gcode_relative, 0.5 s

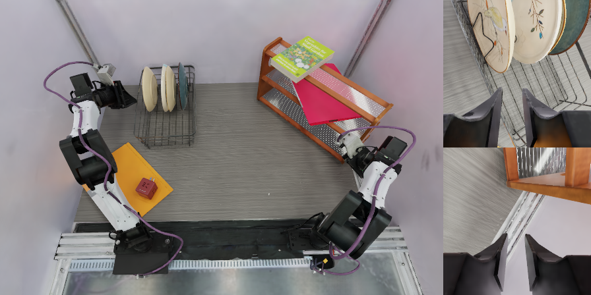R 235 -472 126, 62 -4 -79, 50 -75 43, 23. L 512 379 201, 74 -50 -46, -35 -86 36, 23. Camera -194 16 980, 52 1 -85, -2 -100 -2

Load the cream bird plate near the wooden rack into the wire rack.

T1 G91 G1 X0.0 Y0.0 Z0.0 A0.0 B0.0 C0.0 S24.0
T2 G91 G1 X-13.7 Y-0.1 Z9.1 A0.1 B0.2 C0.1 S23.2
